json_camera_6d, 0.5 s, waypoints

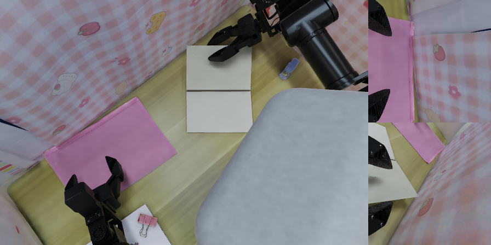R 81 -225 894, -82 35 45, 0 -79 62, 60. L -261 116 779, -41 -57 71, 86 -49 11, 92. Camera 886, 0 -22 -97
{"right": {"position": [0.081, -0.225, 0.894], "rotation": [-0.575, -0.506, -0.643, 0.003, -0.787, 0.617], "gripper": 0.060}, "left": {"position": [-0.261, 0.116, 0.779], "rotation": [-0.287, -0.661, -0.694, 0.864, -0.491, 0.110], "gripper": 0.092}}

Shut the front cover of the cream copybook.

{"right": {"position": [0.083, -0.169, 0.815], "rotation": [-0.575, -0.503, -0.645, -0.002, -0.788, 0.616], "gripper": 0.060}, "left": {"position": [-0.261, 0.116, 0.779], "rotation": [-0.287, -0.661, -0.694, 0.864, -0.491, 0.110], "gripper": 0.092}}
